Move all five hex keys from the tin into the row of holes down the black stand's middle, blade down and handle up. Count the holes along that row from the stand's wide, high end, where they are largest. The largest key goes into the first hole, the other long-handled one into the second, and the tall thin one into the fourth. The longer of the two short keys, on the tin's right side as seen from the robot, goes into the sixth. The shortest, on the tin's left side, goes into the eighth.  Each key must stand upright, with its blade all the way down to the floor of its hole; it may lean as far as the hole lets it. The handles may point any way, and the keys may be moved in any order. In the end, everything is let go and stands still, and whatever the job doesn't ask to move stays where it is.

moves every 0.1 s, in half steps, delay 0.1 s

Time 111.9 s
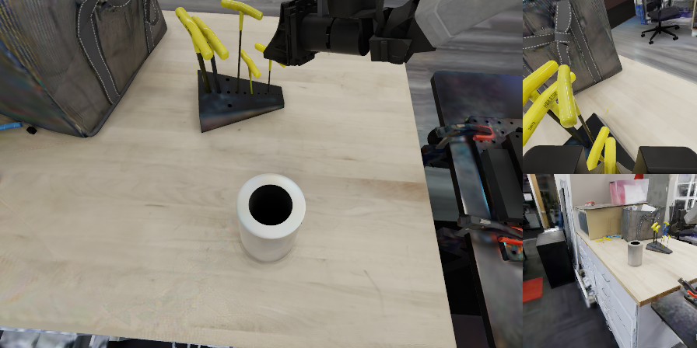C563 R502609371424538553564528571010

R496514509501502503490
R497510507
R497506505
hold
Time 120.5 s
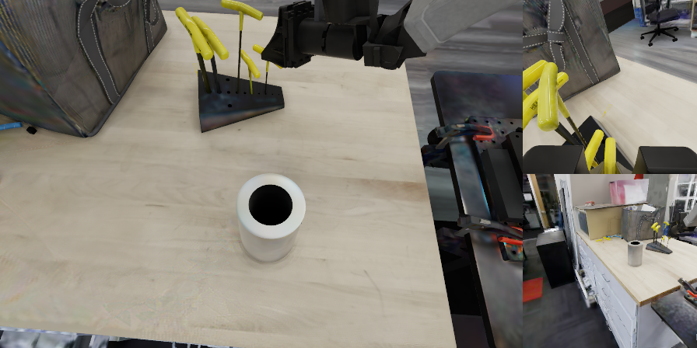C563 R501612374424536554564529571010

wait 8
R499500502
R499502502501500498490
R500504500
R500504500
R500504500497500501490
R498504499494502504490
R500506500501500498490
R501506503507496494490
R499506502501500498490
R496506498494502504490
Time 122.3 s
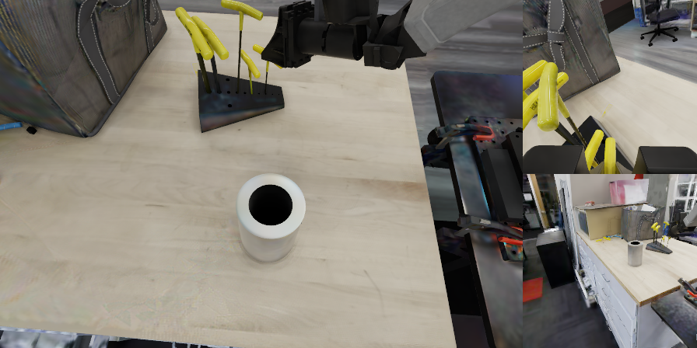C563 R501612374424536554564529571010

R497506501497500501490
R499508502506498496490
R497506501500500500490
R496508498494502504490
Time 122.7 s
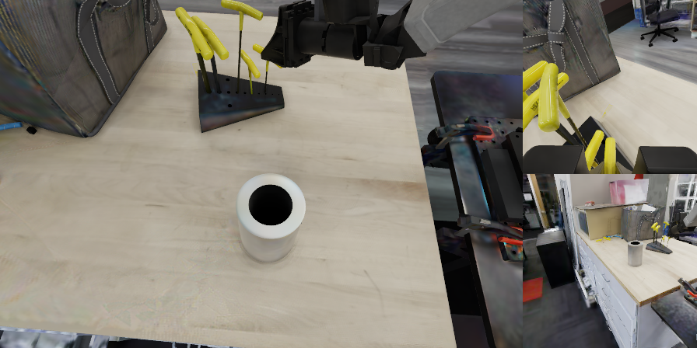C563 R501611374424535554564529571010

R497510501498500499490
R499512502505498494490
R497512501500500500490
R496510500493502506490
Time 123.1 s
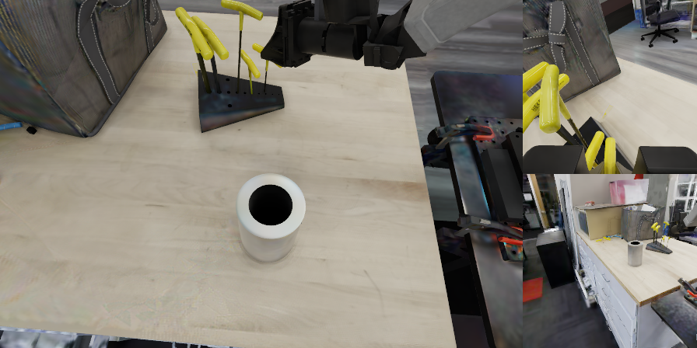C563 R501611374424535555564529571010

R497514501498500499490
R501520503505498494490
R500520500499500497490
R496518498492502503490
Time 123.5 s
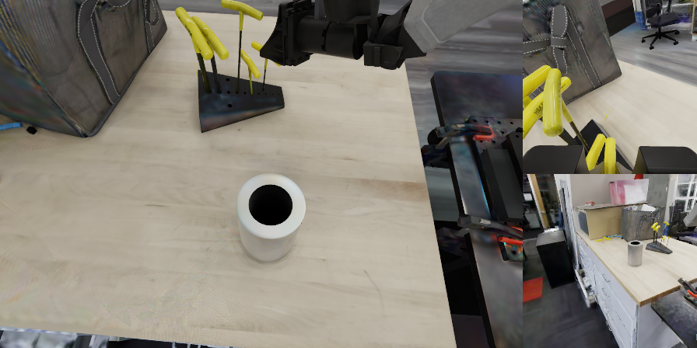C563 R500610374423533555564530571010

R500522500497500497490
R502524501504498491490
R501524498498500495490
R499522497491502500490
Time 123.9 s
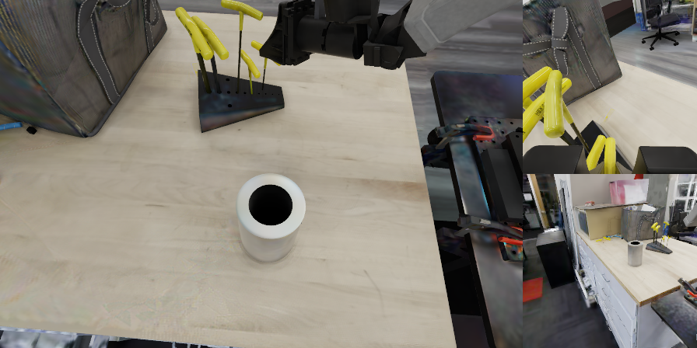C563 R500610374423533555563530571010

R503524499495500496490
R504526500502498490490
R503524499496500494490
R502524496490502498490
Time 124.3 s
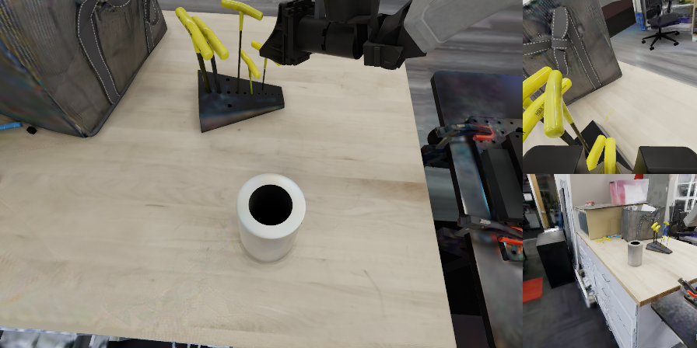C563 R500610374423533555564530571010

R503524497496500494490
R504522500502498490490
R504524500502498490490
R503526499499500493490
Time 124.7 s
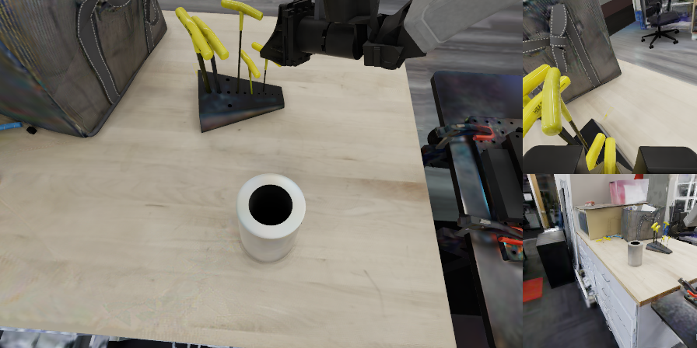C563 R501611374424534555564529571010

R499530497498500495490
R498534495499500493490
R498536495501498494490
R497540497502500492490
R498544495502500490490
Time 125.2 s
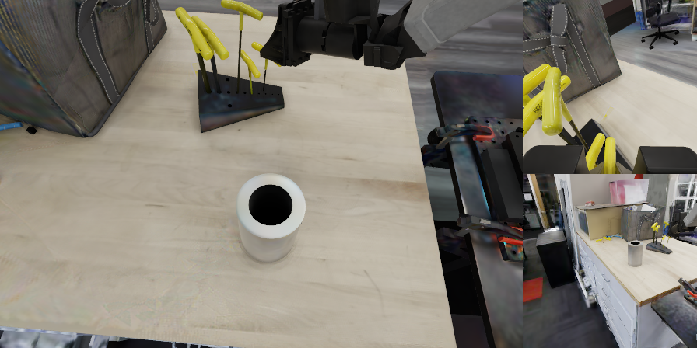C563 R500611374423533555564529571010

R499550493501500489490
R499544493501500489490
R500538496500500491490
R499536497502500492490
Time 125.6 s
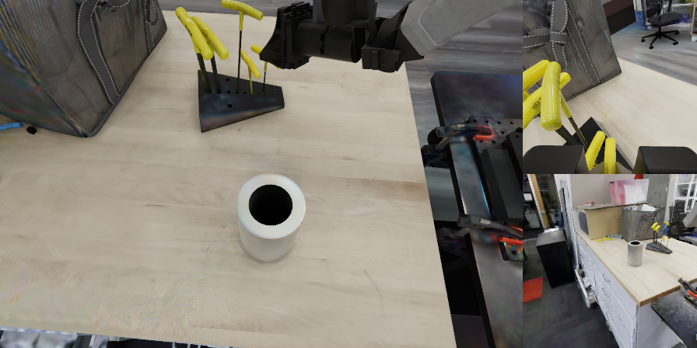C563 R500612374423534555564528572010

R499536497500500491490
R500536496500500491490
R502534496499500493490
R503534497499500493490
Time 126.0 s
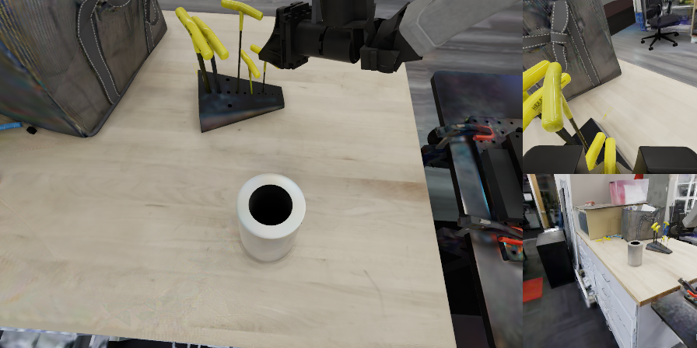C563 R500612374424533555564527572010

R500500500500500500490
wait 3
R503486499500500500490
R503470499501500503490
R503470499
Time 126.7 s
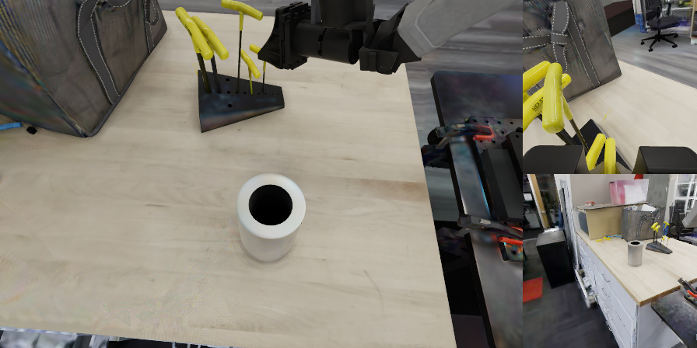C563 R499612374424533556564527572010

R503470499
R506476496500500500490
R509480495499500497490
R505482498
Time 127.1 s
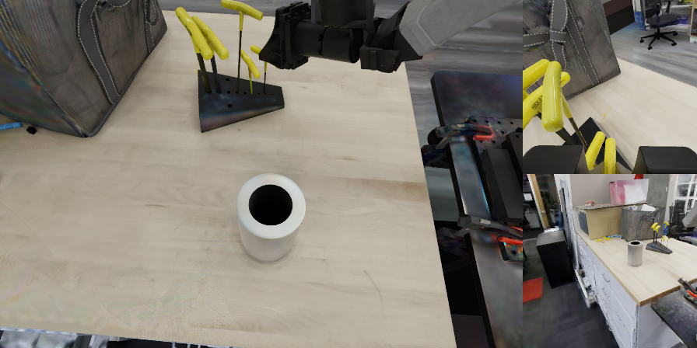C563 R500612374424535555564526572010

R503486499
R500488500501500503490
R500488500
R500488500
R500488500
R500488500
R500488500
R500488500
R500488500
R500490500
R500490500
R500490500
R500492500
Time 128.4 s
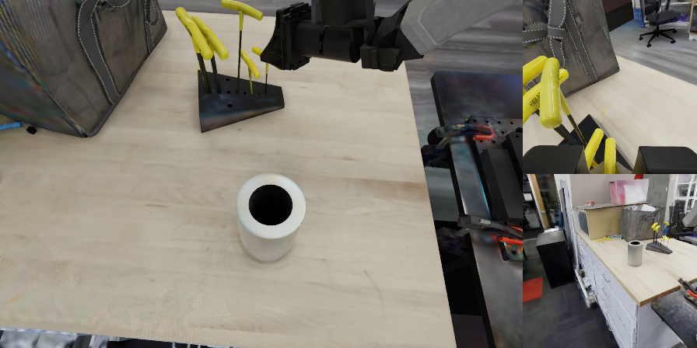C563 R501612374425536555565526572010

R500496500
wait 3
R503504499
R503508499499500497490
R503510499
R503512499
R502512496496500498490
R502512496493502501490
R503512499499500497490
R504514502506496492490
R503514499500500496490
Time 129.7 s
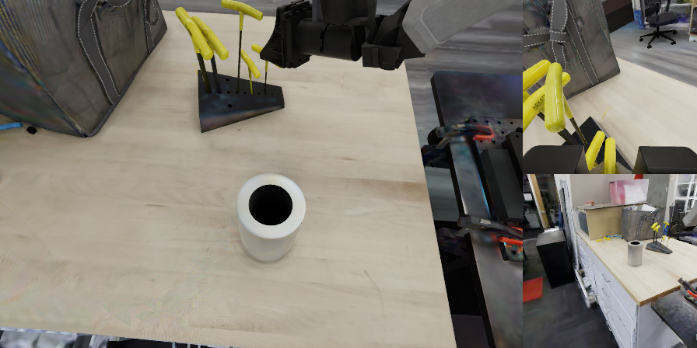C563 R501611374424535555565526572010

R499512497492502503490
R501514498498500499490
R502516501505498494490
R500516500499500497490
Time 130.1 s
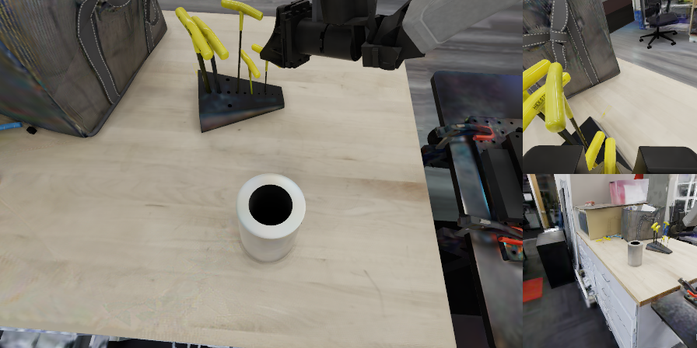C563 R500611374424535555565526572010

R499516497492502503490
R500516500496500498490
R502518501505498494490
R500518500498500499490
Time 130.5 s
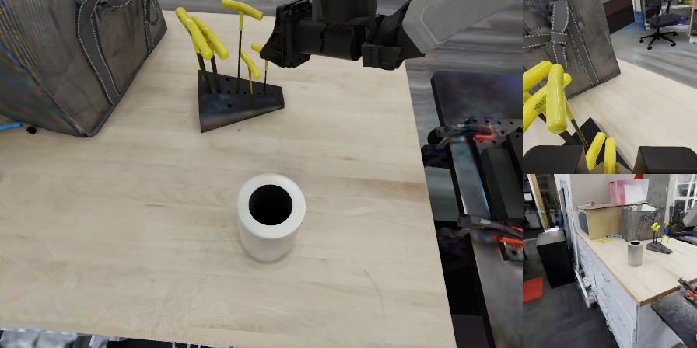C563 R500611374424535555564526572010

R497518497491504505490
R501522498496500498490
R504526502503498493490
R503526499498500495490
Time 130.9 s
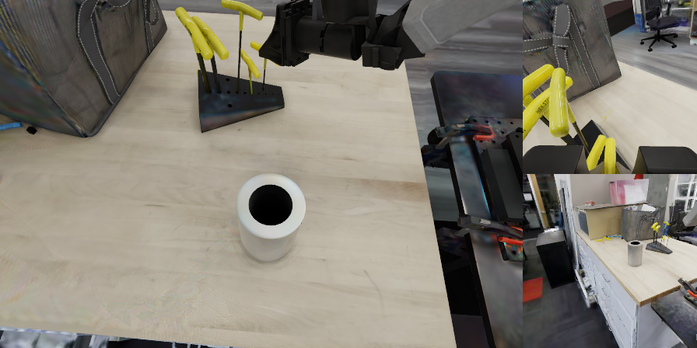C563 R500610374424533556564526572010

R500526496490502502490
R501528498495500496490
R504530500502498490490
R503530497496500494490
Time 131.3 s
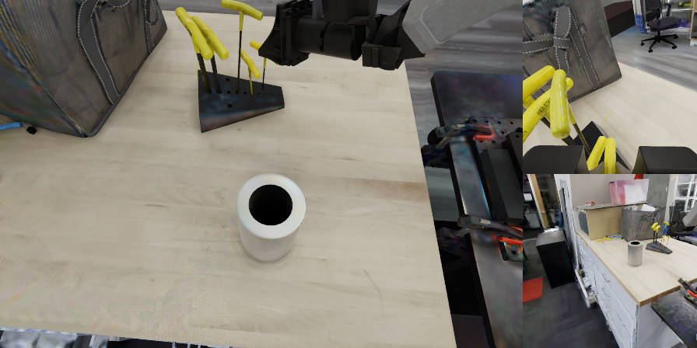C563 R500610374424533556564526572010

R503530495489502499490
R504530495494500495490
R507532499501498487490
R506532496497500492490
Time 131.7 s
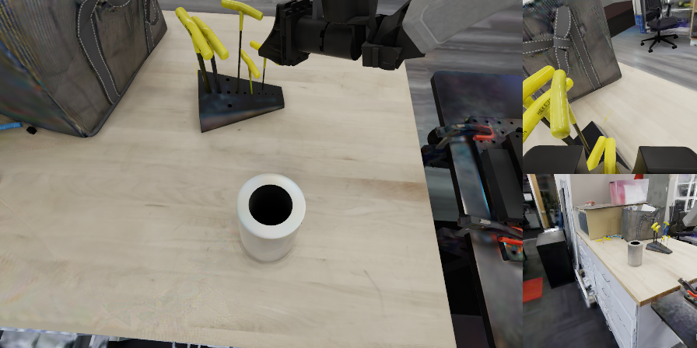C563 R500610374424533556564527572010

R503530495490502498490
R506528496494500495490
R507530499501498487490
R507532499501498489490
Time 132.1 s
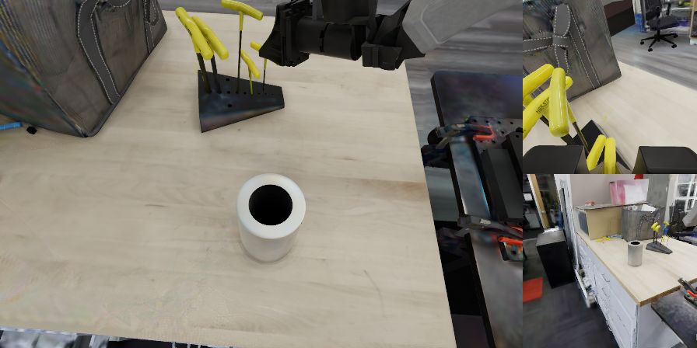C563 R500610374424534556564526572010

R505532498496500494490
R503534497495500496490
R503538499495500496490
R501542498495500496490
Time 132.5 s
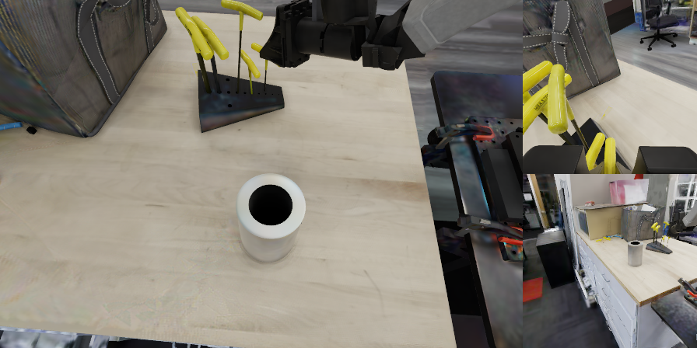C563 R500611374424534555564525573010

R501548498494500493490
R503552497494500493490
R503556497494500493490
R503556497495500491490
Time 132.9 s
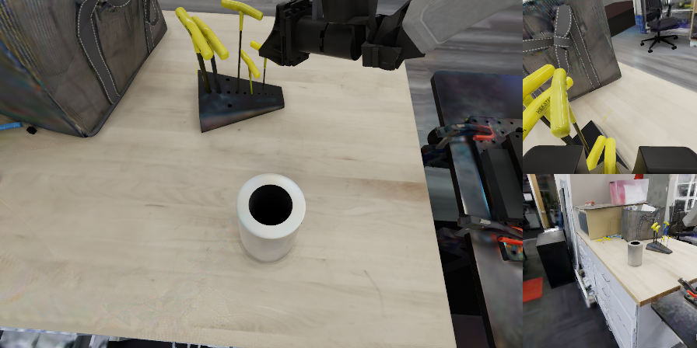C563 R500609374423532556564526573010

R506560496493500490490
R506560496493500490490
R506558496493500490490
R506558496493500490490
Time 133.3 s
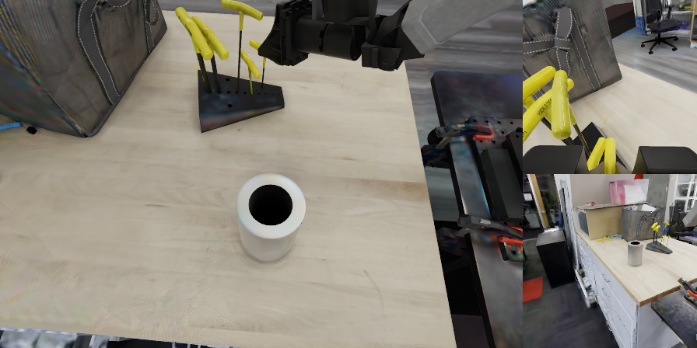C563 R499610374423532556564526573010

R506550496493500490490
R506538496494500493490
R506536496494500493490
R500500500500500500490
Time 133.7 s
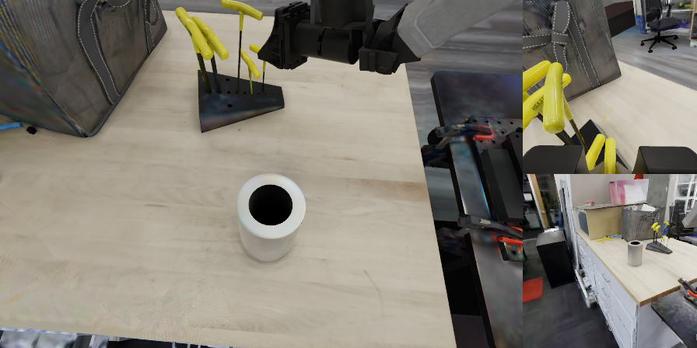C563 R499612374424532556564525573010

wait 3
R503486499
R503470497501500503490
R503470499
R503470499
R504476495500500500490
R508480493499500497490
R509482491497498497490
R505488494
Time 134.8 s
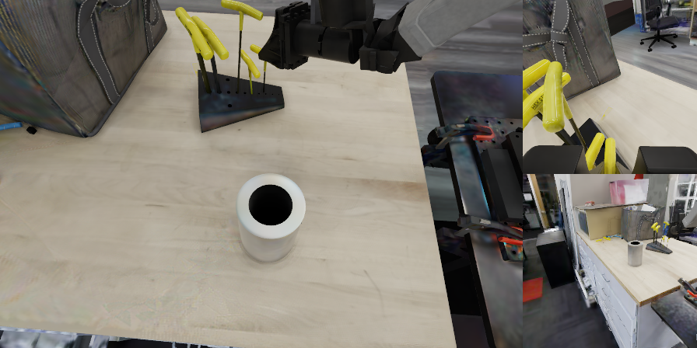C563 R500612374424534556564525572010

R503492495
R503492495
R503492495
R502492496
R503492495
R503492495
R503492495
R502492496
R502492496
R502492496
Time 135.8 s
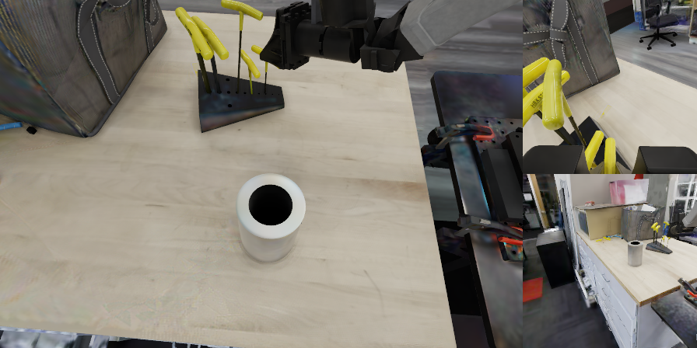C563 R500612374424535555564525572010

R499492497
R498492499
R496492498
R496492498
R496492498
R496492500
R496492500
R496492500
R496492498
R497492501
R497492501
R497494501
R497494501
R497494501
R497494501
R497494501
R497494501
R500478500
R500462500
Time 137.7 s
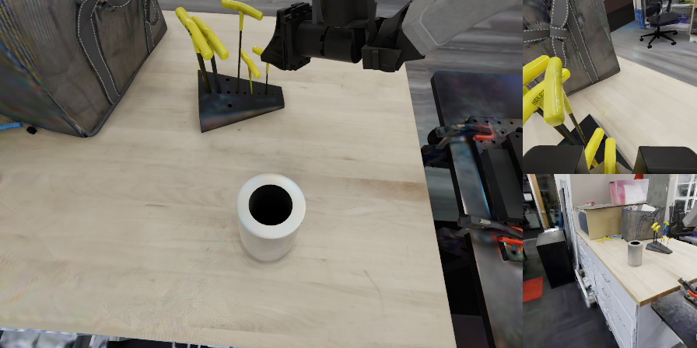C563 R501612373424536555564525573010

R499464502
R497468507504502506490
R494486508505502504490
R494498508
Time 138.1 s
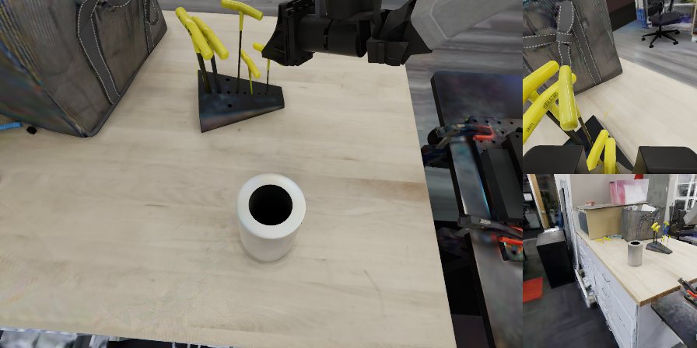C563 R501609372424536554563525573010

R494504508
R496512509
R498514510
R500518509
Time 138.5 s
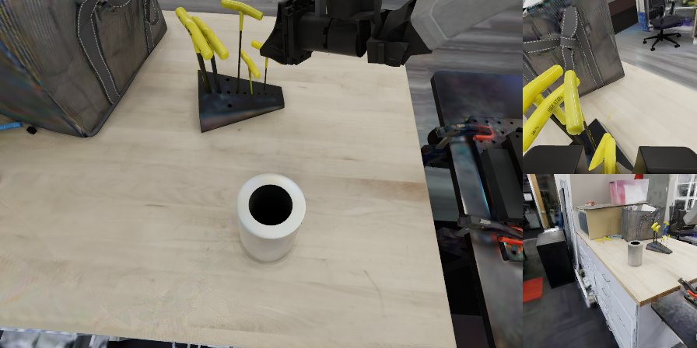C563 R500608372423534554563526574010

R502522510
R502522510
R502522510
R502522510500504496490
R503524508499504493490
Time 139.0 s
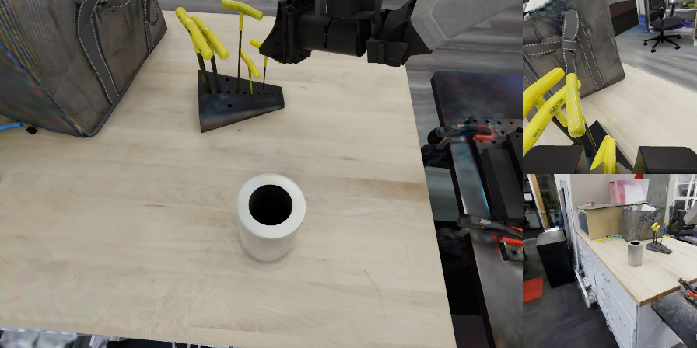C563 R500607372422533554562526574010

R503524508498502495490
R501518507
R501510507
R499500506
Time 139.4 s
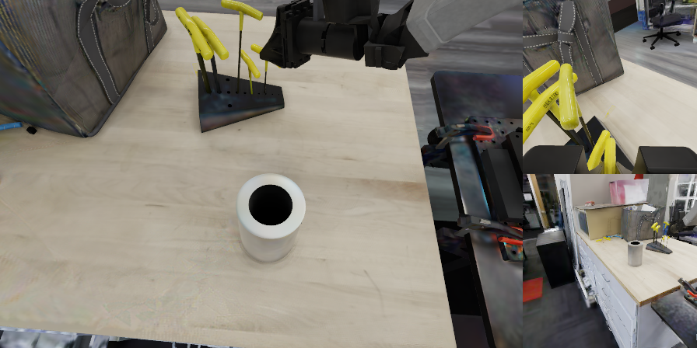C563 R500610372423535554563525573010

R500496504
R498494504
R498494504
R498494504
R497494503
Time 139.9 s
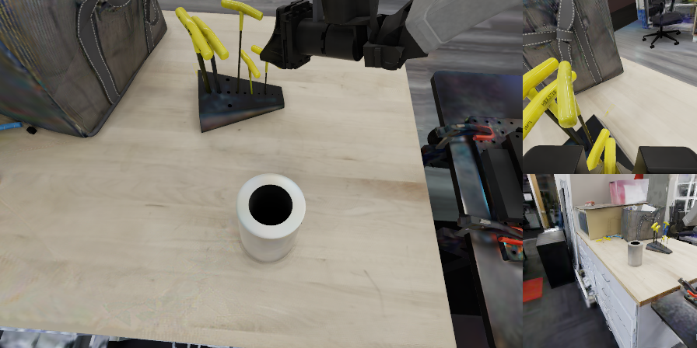C563 R500610372423535554563525573010

R497496501
hold
hold
hold
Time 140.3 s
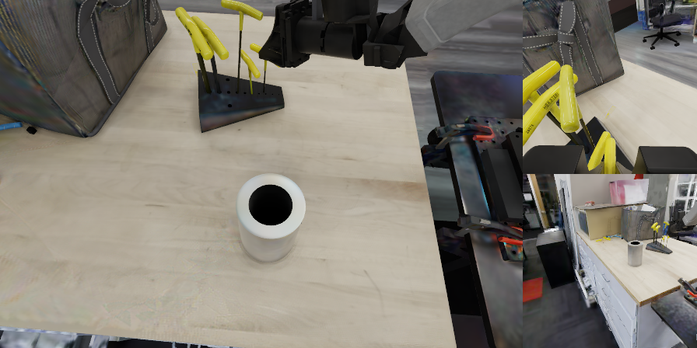C563 R500610372423535554563525573010

hold
R505504504501502498490
R507506510
R508508510499504497490
R510510511
R510510511
R508510510
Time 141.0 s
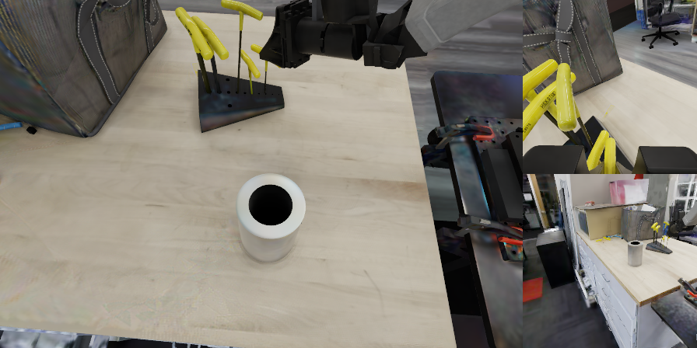C563 R500610373424535554564525573010

R507510510
R506510507
R506506507
R506504507
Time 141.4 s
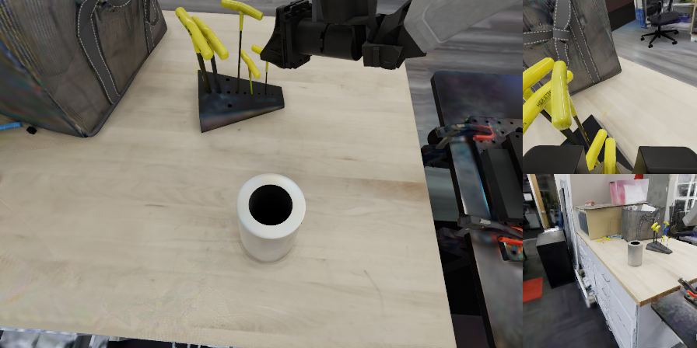C563 R501611373424536554564525573010

R506502507
R506502507
R506502507
R505502504
R504504502
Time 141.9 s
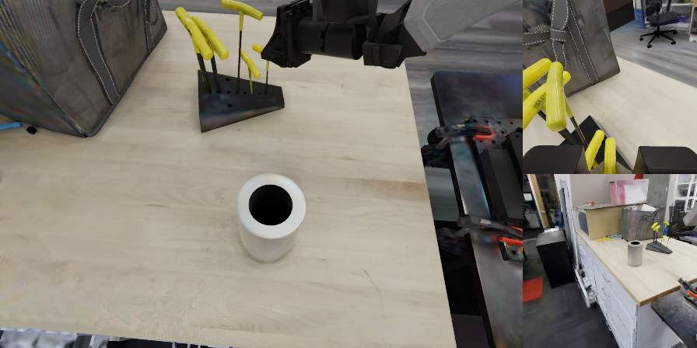C563 R501611374425536555565525572010

R503504499
R503506499
R503506497
R503506497
R503506497
R503506497
R503506499
R503506497
R503506497
R503504499
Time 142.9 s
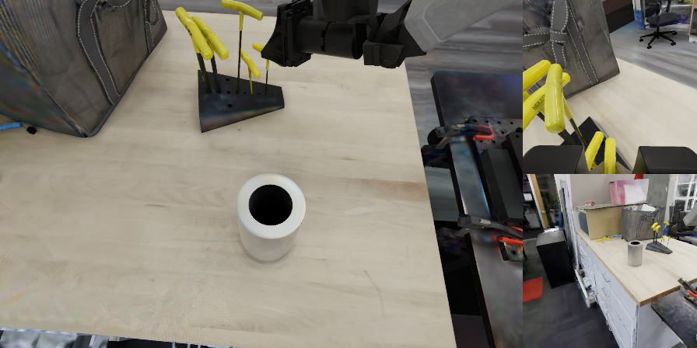C563 R501611374425536555565525572010

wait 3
R500502500498502499490
R500504500
R500506500
R500508500
R499506497493502501490
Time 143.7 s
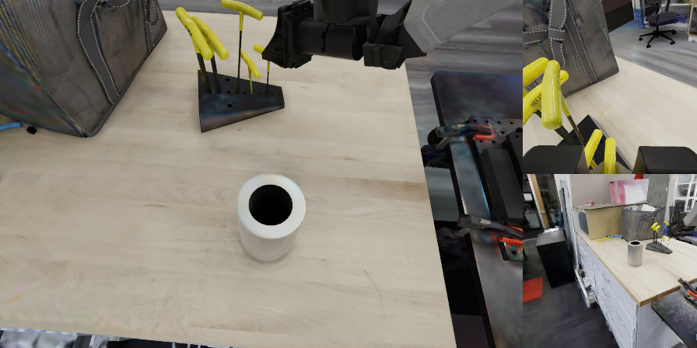C563 R501612374425536555565525572010

R497502497491504505490
R498500499497502501490
R501502503505498494490
R499502502501500498490
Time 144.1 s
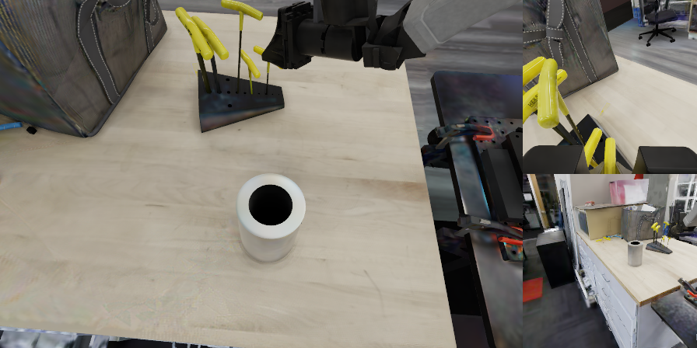C563 R501612374425537555565526571010

R496500498494504504490
R497502501500500500490
R499502502506498496490
R497502501500500500490
